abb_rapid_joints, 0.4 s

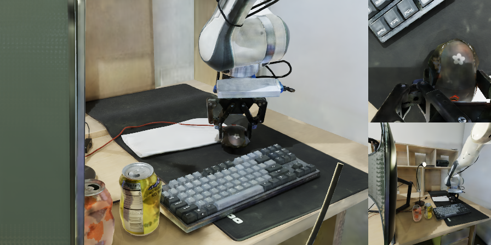R joints 18 38 -17 -111 15 152 18, 645 1 42, 9 -6 -99, 46 89 -1, 68. Camera -197 609 484, 81 -45 -37, -48 -87 0
MoveAbsJ [17.9,37.5,-16.9,-110.5,14.9,151.8,17.9], vmax, fine, tool0;
g_MoveTo 67.9;

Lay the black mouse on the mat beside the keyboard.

MoveAbsJ [22.0,35.5,-18.1,-116.3,14.8,157.1,22.2], vmax, fine, tool0;
g_MoveTo 28.2;
